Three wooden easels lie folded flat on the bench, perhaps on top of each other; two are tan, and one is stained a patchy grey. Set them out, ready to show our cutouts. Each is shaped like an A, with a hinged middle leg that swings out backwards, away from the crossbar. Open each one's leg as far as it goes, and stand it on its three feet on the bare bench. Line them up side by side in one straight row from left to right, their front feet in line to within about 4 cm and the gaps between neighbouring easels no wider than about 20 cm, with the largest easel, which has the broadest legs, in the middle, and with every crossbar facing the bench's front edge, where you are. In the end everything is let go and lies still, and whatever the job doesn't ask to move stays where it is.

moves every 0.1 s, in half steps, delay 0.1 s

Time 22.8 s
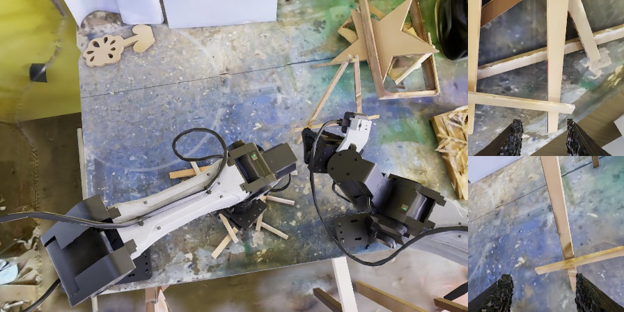C579 R542679298467559574588548501045 L502691251493595469574484434033

R492486499491500509500 L500528500512494521500
R494480503497500506500 L493516513510494513500
R496478504 L494508515507496507500
R496478504 L494506517507496505500
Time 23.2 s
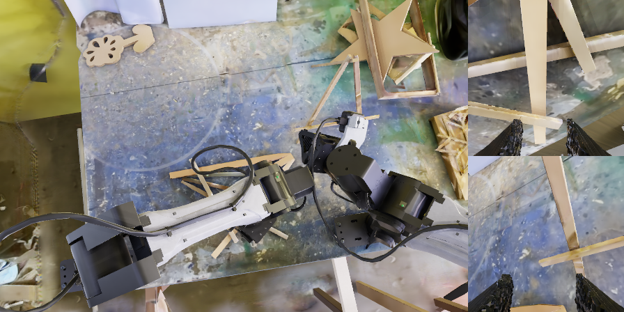C579 R541680297464562570586551499045 L504695247485595473576494435033

R499476506 L496504517507498505500
R501480506 L496504515507498505500
R502490504 L496504515507498505500
L495504513504498504500
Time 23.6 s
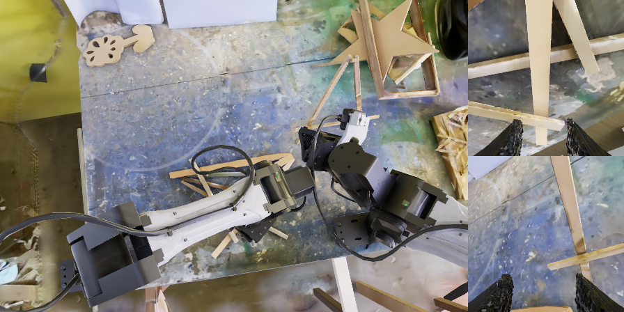C579 R540678298463561570585553499045 L504695248484595474576495436033

L497502508
L499500506
L500500504
hold
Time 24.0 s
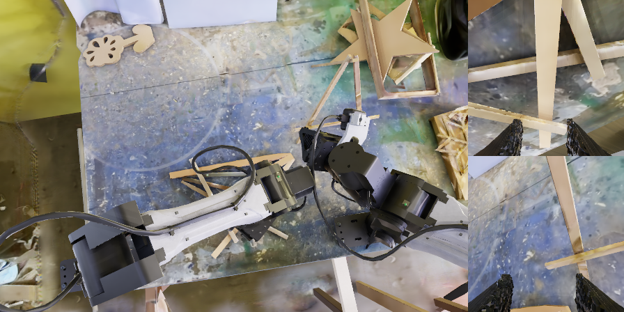C579 R541678298464562570585552498045 L504696249483596476576497435033

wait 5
L506512499499502494500
L514524500498504486500
L512536499499504488500
L506546497499504492500
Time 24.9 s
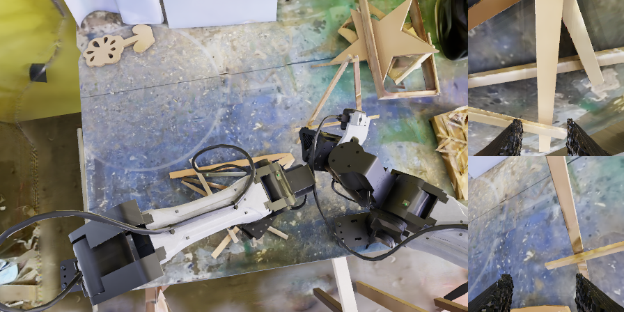C579 R541678298464562570585552498045 L504696249484596476577497436033

L504546496497504494500
L503544494498504496500
L501536494498504496500
L499528492498504496500
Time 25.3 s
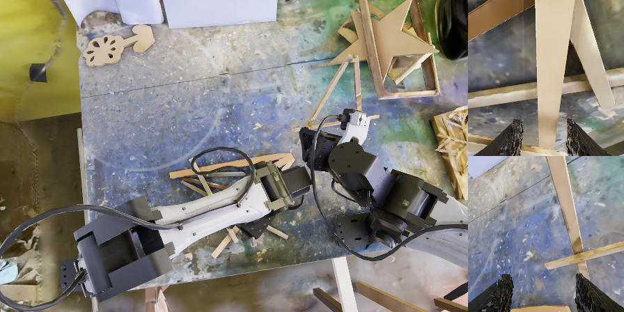C579 R541678298464562570585552498045 L504702250485596476577496436033

L497522490496504498500
L493518491496504500500
L495516491496504498500
L495512491
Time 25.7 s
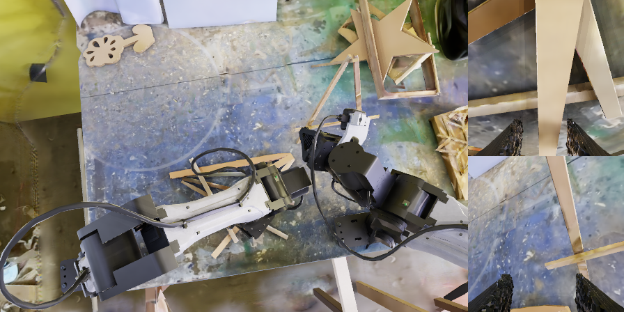C579 R541678298464562570585552498045 L504703250484596476577496436033

L495512491
L497510492
L499510492
L499510492498504496500
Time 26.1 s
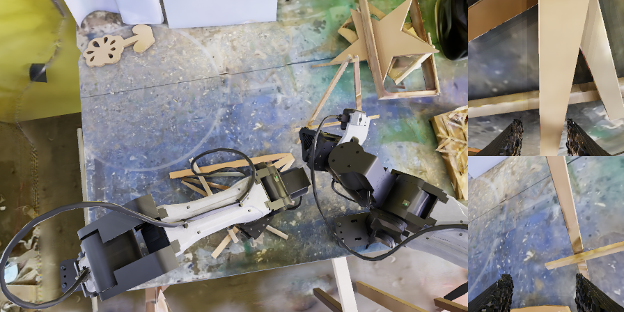C579 R541678298464562570585552498045 L503704249484596476577497436033

L499508492
L501504494
L504498496
L504498496
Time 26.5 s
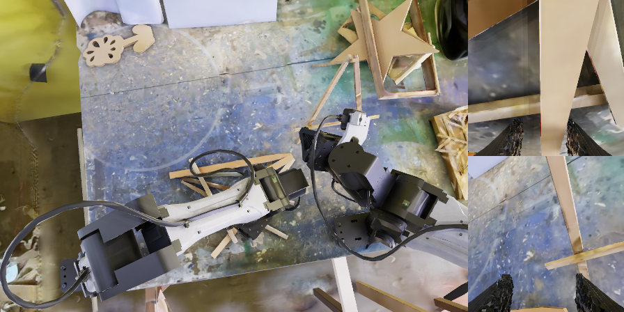C579 R541678298464562570585552498045 L503705249484596476576496435033

L504498496
L504498496498500498467
L504498496498500498467
L502498498498500498487
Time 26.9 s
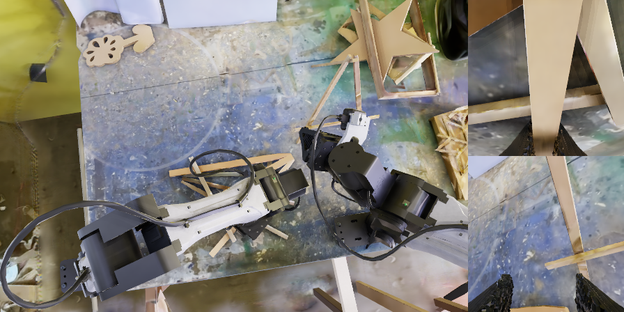C579 R541678298464562570585552498045 L503705249484596475576496435013

L502498498500500500488
L502498498500500500488
L502498498500500500488
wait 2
R493502491488494499500 L492486497498500504490
R488506481477488497500 L483474494497500508490
R475492475462482498500 L483450496499502508490
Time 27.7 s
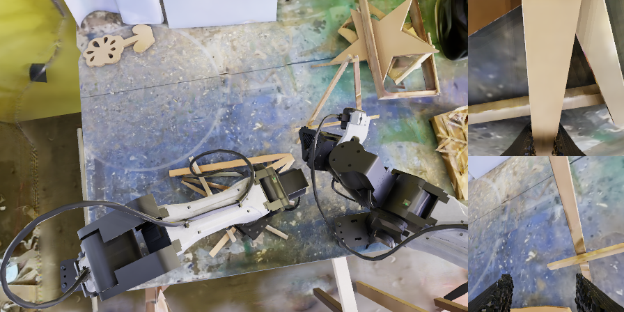C579 R540677298462562569584554498045 L503705249484595475576495435013

R468492467447476498500 L484424500503506508490
R458482467440474501500 L495412507522518497490
R453478463436472503500 L508408513541530485490
R447480458434470506500 L501416510560542477490
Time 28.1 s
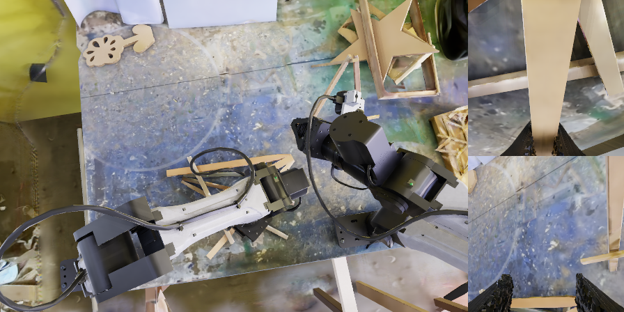C579 R534669299456571555582556493045 L503699248483596476574496433013

R444484454434470506500 L487430510574546475490
R440488451434470506500 L473436523581534468490
R436492451432472506500 L475430543586522458490
R436498451430474506500 L486416566586510442490
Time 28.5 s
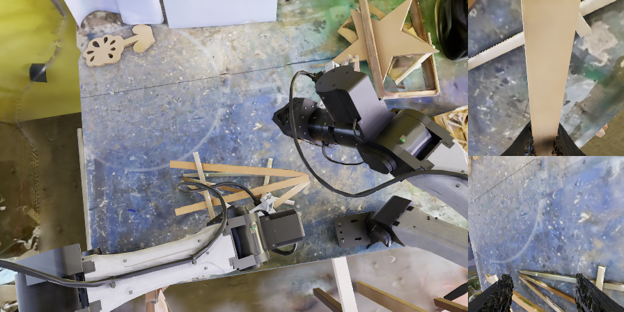C579 R523661299447579530580558488045 L498690244494600505557508418013

R438498453430476506500 L495406579585502432490
R440496453428478508500 L502400590582496424490
R442494454426478509500 L509396596582492422490
R447492458425480509500 L516392603583488420490
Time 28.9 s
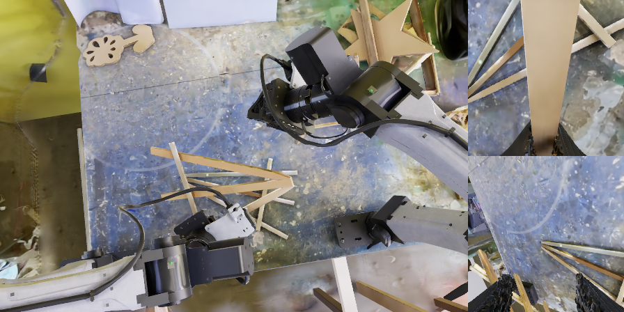C579 R511658299441581503579559481045 L491681250522590537557518420013

R449490458425480509500 L519386609583484418490
R453486457425480511500 L524384616581480418490
R455482457425480513500 L525378624577476419490
R455480459425482513500 L531384627568474424490
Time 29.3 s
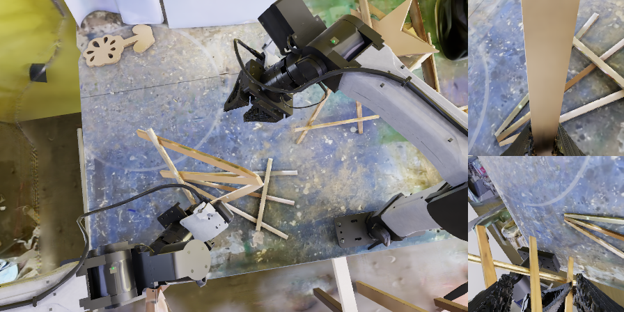C579 R500655301436573477577558471045 L490675262546564562565523428013

R453478461423482513500 L535388625560476429490
R453482463427482513500 L532408623549478438490
R456486467429484510500 L530430615540484445490
R468496471444488506500 L517460591528488463490
